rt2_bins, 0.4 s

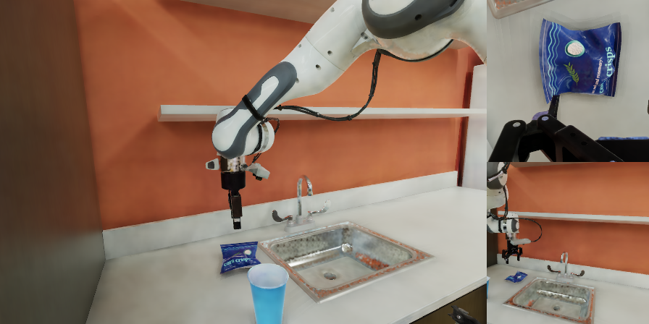R 618 232 146, 0 -2 -100, -96 27 0, 86. Camera -40 473 425, 92 -38 -12, -39 -92 -4

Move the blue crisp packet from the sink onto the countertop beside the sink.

0 128 128 127 128 127 129 0
